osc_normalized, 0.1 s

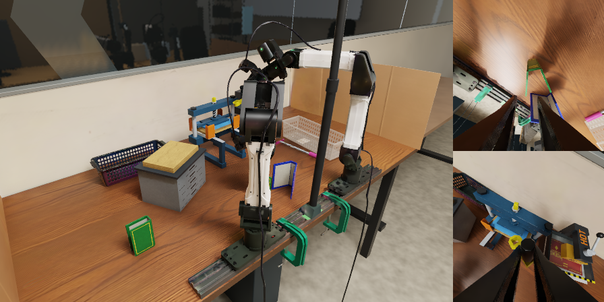R 447 -100 315, 76 24 -60, 45 -86 23, 18. L 164 61 150, 0 0 -100, 70 -72 0, 33. Camera -414 679 646, 69 -55 -47, -62 -78 -1

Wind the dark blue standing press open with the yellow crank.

[0.065, 0.041, 0.035, 0.077, -0.043, -0.027, 1.00, 0.000, 0.000, 0.000, 0.000, 0.000, 0.000, 0.30]
